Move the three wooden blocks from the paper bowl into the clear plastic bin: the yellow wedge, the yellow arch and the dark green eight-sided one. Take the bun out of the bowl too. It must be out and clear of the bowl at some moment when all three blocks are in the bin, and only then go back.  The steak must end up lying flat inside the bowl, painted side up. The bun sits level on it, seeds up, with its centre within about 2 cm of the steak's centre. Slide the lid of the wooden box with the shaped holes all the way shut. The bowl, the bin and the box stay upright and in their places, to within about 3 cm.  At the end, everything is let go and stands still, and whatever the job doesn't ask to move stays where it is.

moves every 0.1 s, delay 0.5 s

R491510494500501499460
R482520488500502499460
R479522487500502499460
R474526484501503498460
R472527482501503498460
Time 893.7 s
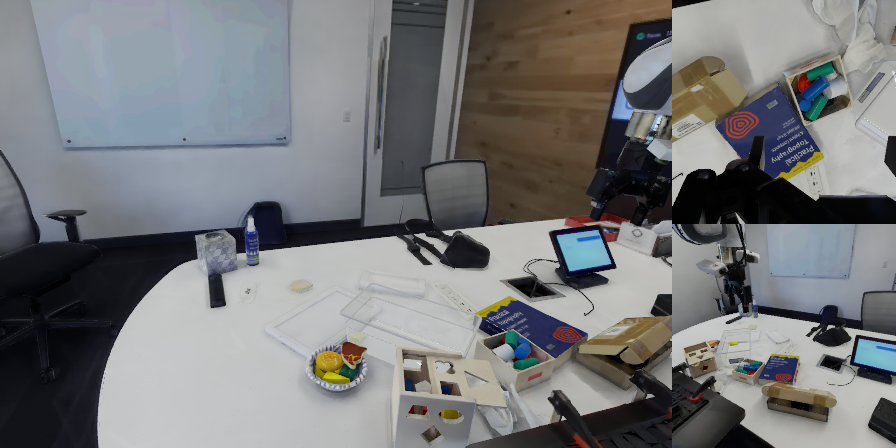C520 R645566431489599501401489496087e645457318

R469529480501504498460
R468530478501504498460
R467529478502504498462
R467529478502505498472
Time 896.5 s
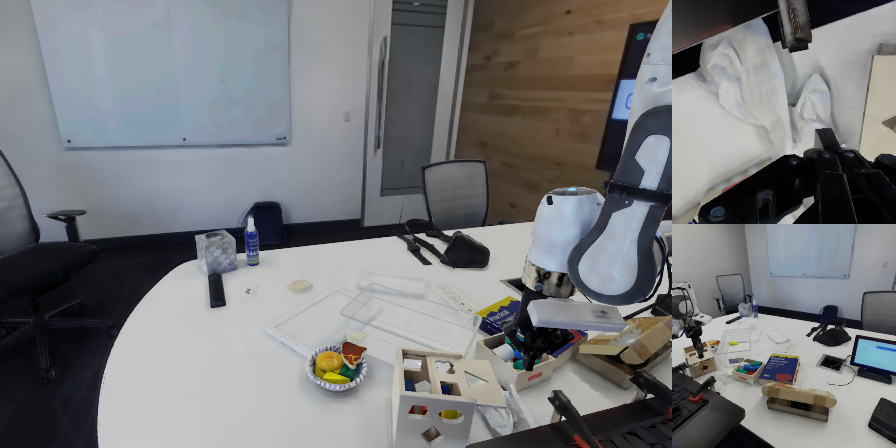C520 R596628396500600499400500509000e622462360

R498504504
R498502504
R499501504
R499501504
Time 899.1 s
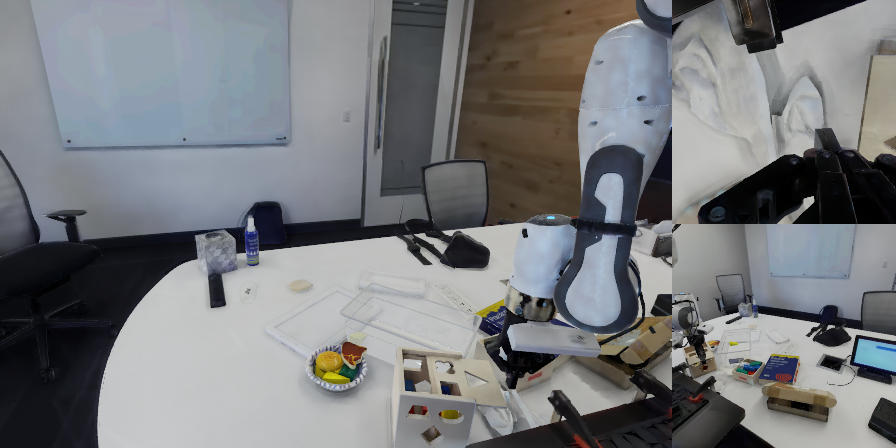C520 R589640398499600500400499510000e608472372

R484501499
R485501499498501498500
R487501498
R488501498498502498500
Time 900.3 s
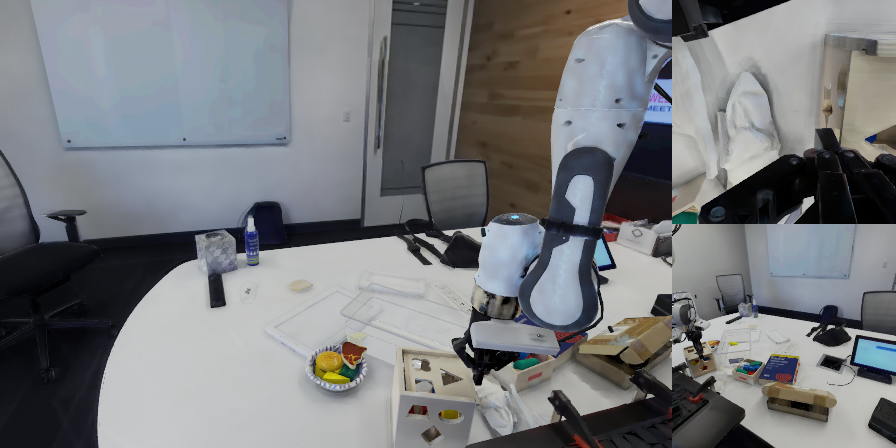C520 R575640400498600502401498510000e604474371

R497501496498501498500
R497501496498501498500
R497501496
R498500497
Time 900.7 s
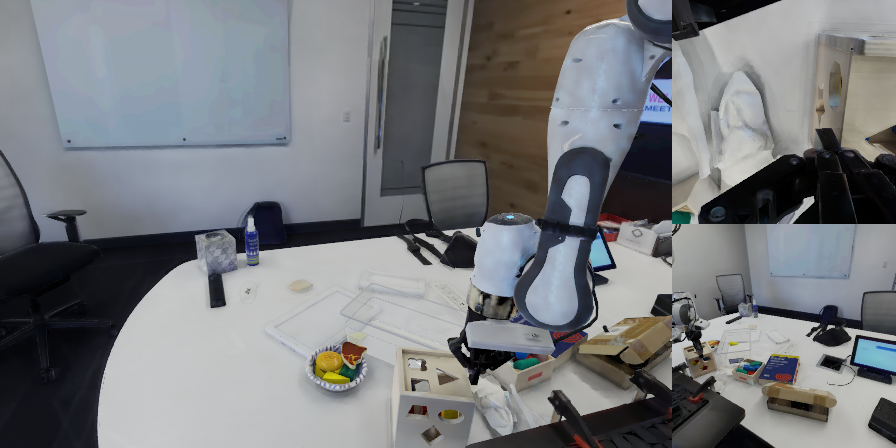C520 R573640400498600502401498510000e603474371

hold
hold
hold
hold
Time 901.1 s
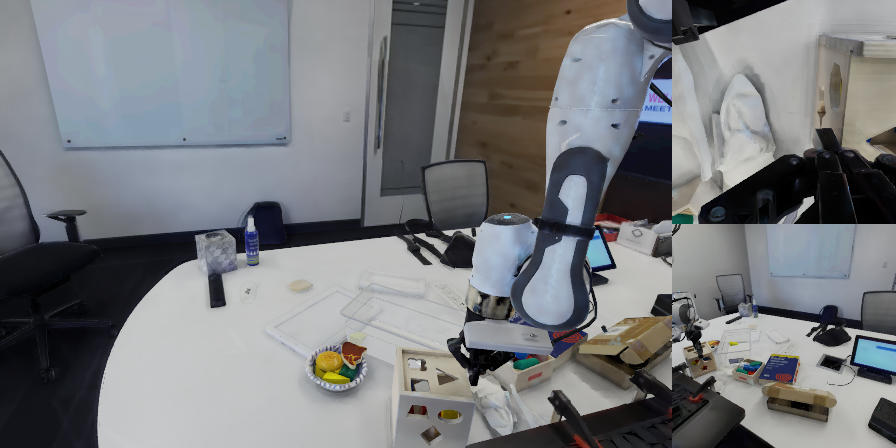C520 R573640400500600501401500512000e603474371

hold
hold
hold
hold
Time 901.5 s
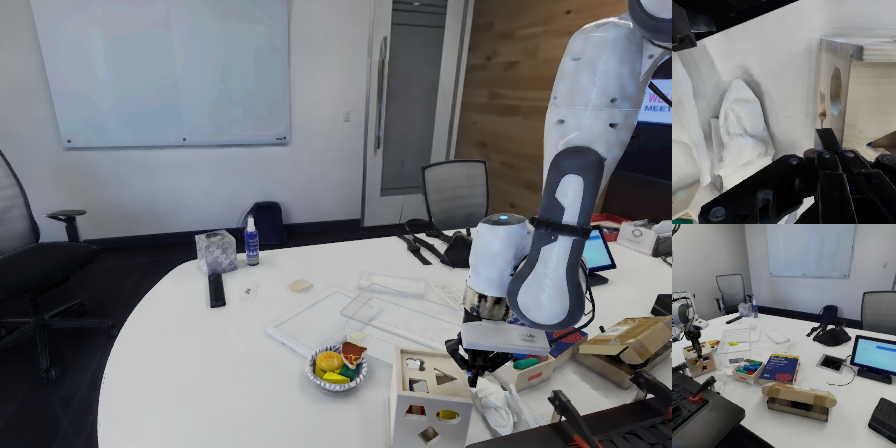C520 R572640399500600500401500512000e602474370

hold
hold
hold
hold
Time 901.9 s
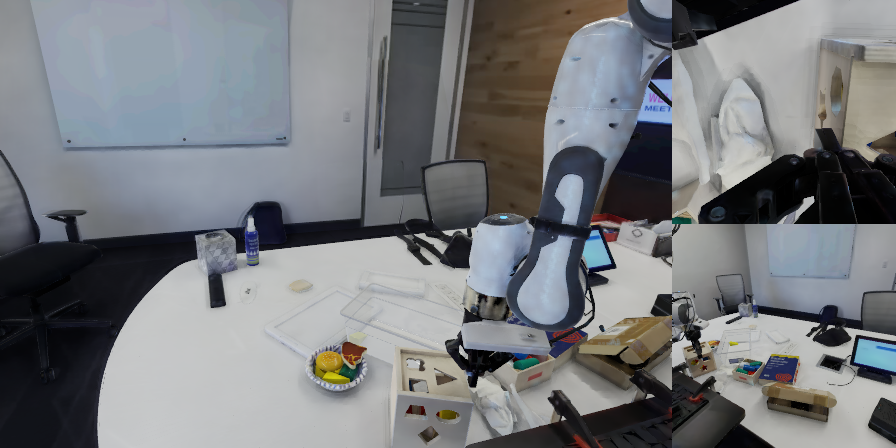C520 R572640399500600500401500511000e603474370

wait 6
R504489498
R508478496
R496465505500502500500
R484455514500504500500
R472458522501505500500
R465466527501506500500
R462477527501506499500
R469488521500505499500
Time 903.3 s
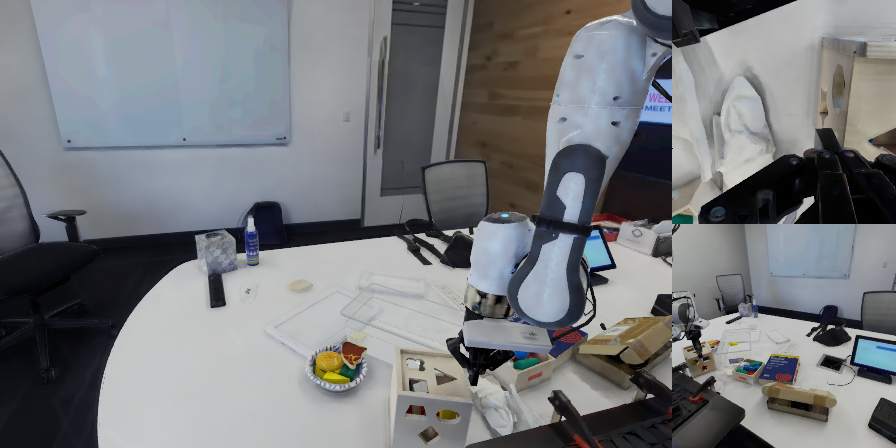C520 R573638400500600500401500511000e605472369

R468495522500506499540
R465500523500508499540
R460503526500509499540
R456508528500509498540
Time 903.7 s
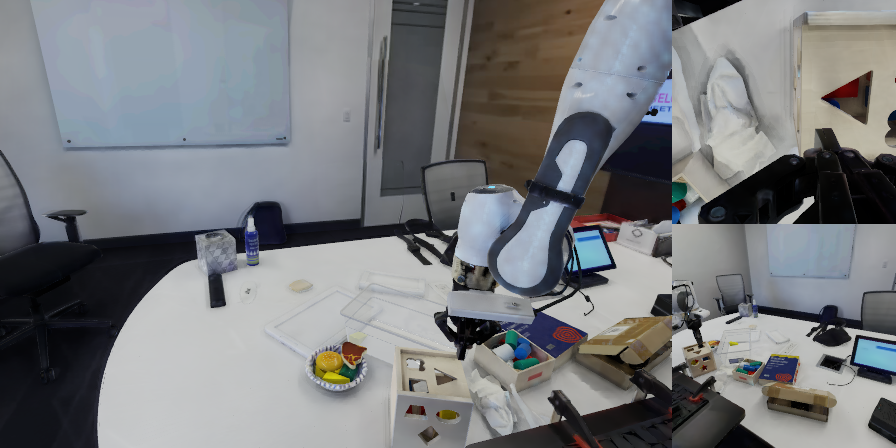C520 R564627407499600501401499515000e609467365

R455512530500509498540
R457514530500510498540
R459518531500510498540
R460521532500510498535
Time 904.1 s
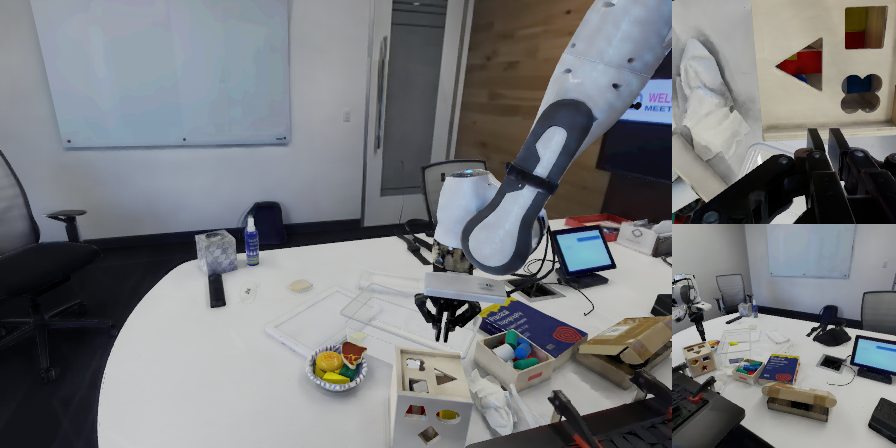C520 R556623414499600502402499519020e608468365

R461522532501509498525
R461525532501509498517
R461528532501509498507
R462530531501509497500
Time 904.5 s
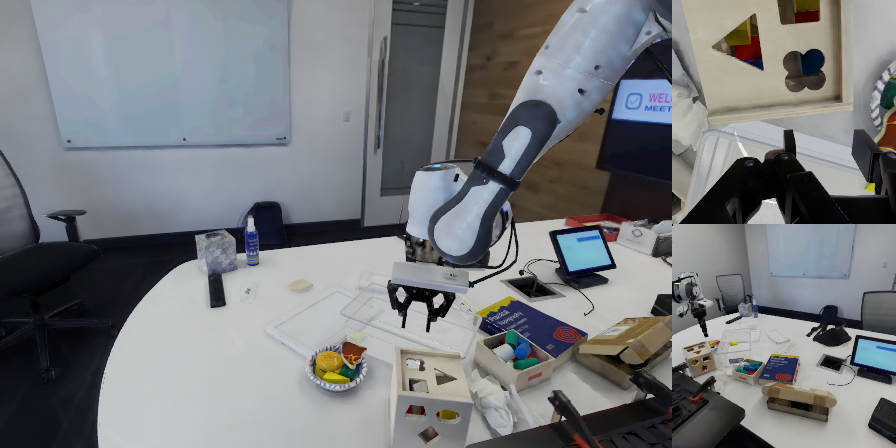C520 R544623422499600502403499525055e602473369

R463535530501509497500
R464539530501509497500
R466541528501508498500
R471546525501507498500
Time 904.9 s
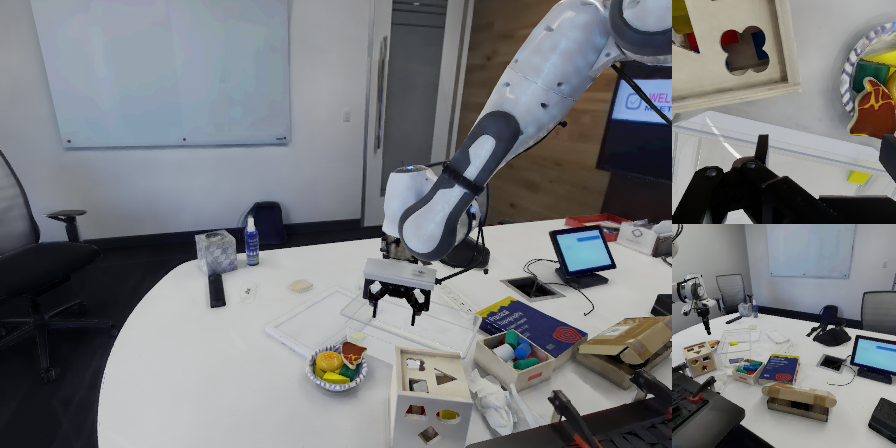C520 R533627430499600503405498531081e596480374

R476547521501507497500
R480546518502506497500
R483541515502505497500
R488530511502504498500
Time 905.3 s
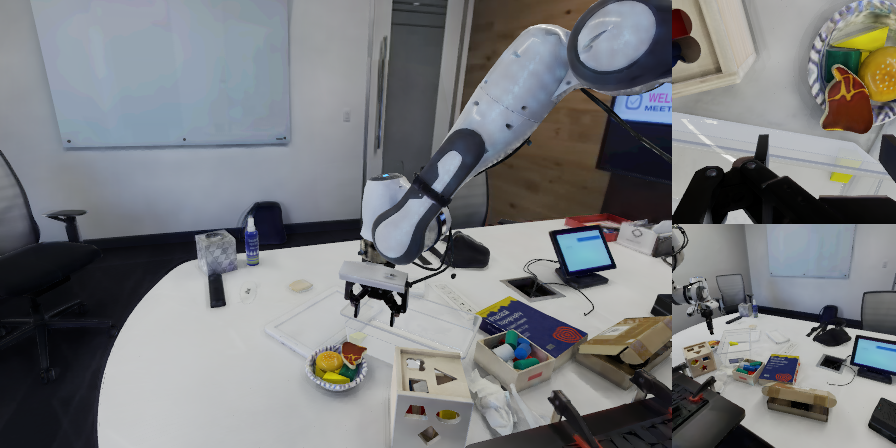C520 R524634438500600502407499537081e589490379

R491526508502504498500
R495523506502504498500
R496522505502503498500
R497521504502503498500
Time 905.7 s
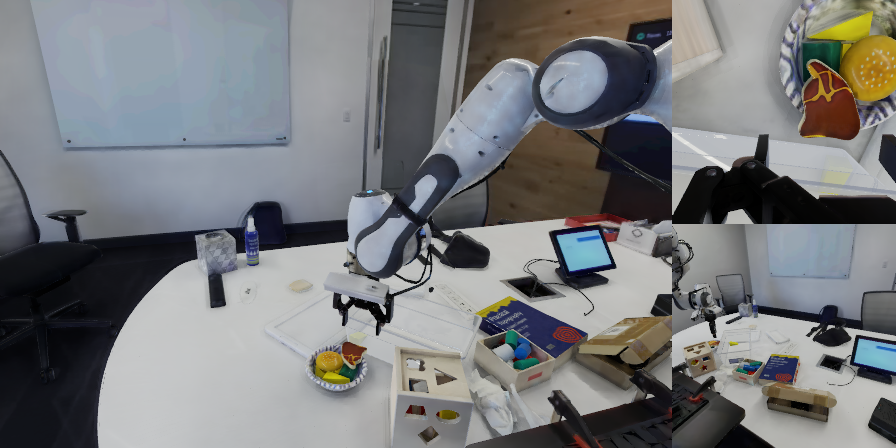C520 R518644442500600502408499540081e584500383

R497521504502503498500
R497519503502503498500
R497516503502503498500
R497513503502503498500
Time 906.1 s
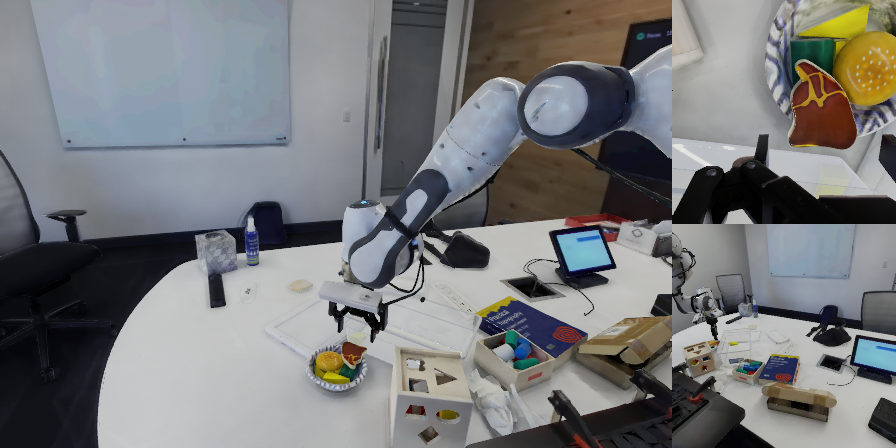C520 R517649444500600502409499541081e582506384

R497511503502503498500
R498510503502503498500
R499510502502503498500
R499510502502503498500
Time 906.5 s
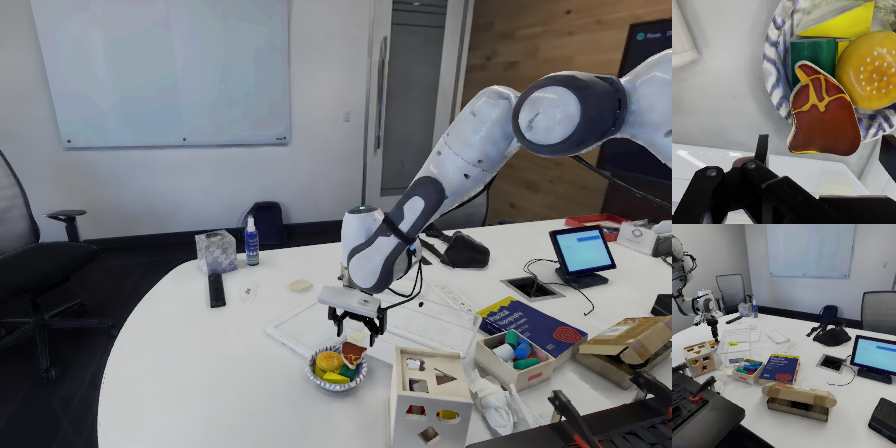C520 R516652444500600502409500541081e581508385

R498512502502502498500
R497512502
R498508502
R499505503
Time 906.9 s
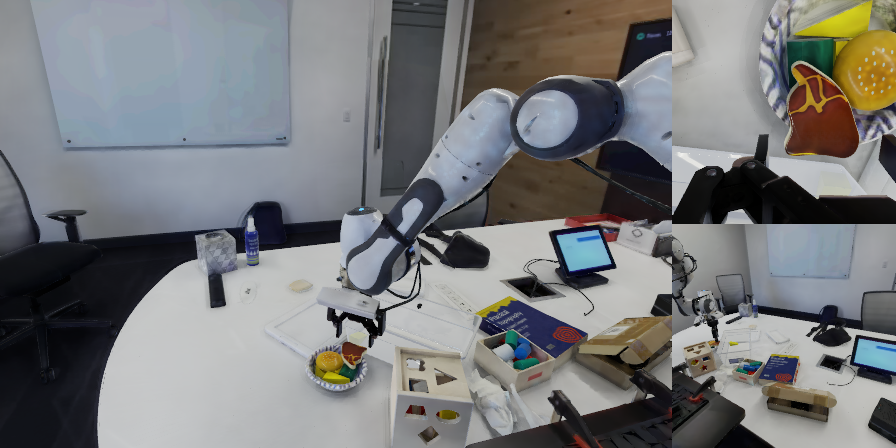C520 R516653444500600502409499542081e581510385

R500501503
R500500503
hold
hold
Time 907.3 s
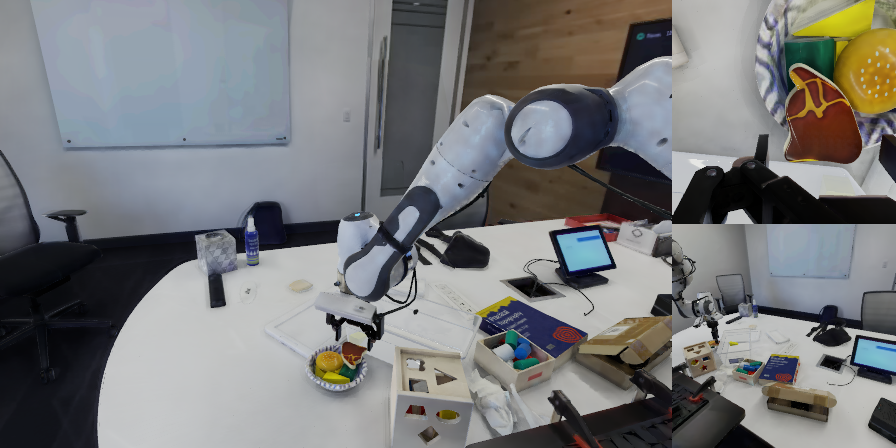C520 R515656444502600504410500543081e579512384

hold
hold
hold
R500503498498501501500
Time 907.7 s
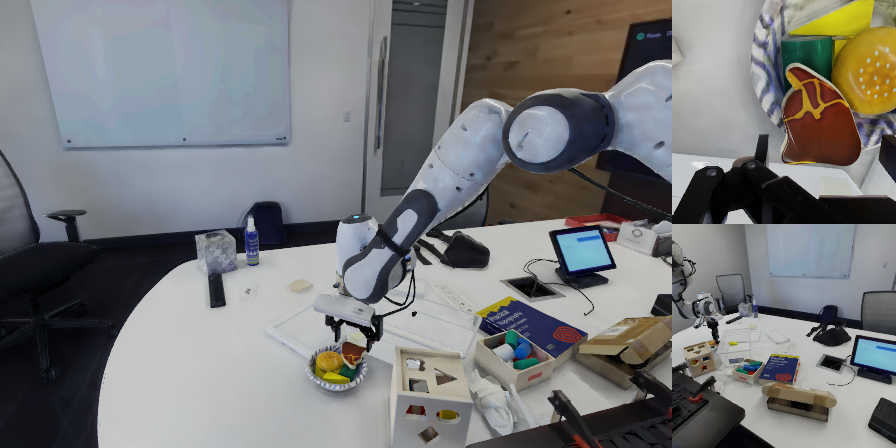C520 R515656445502600504410500543081e579513384

R499505497497502501500
R498506497496503502500
R498508497497502502500
R497509498497501502500
R497509498
R496506498
R496504498
R496501498
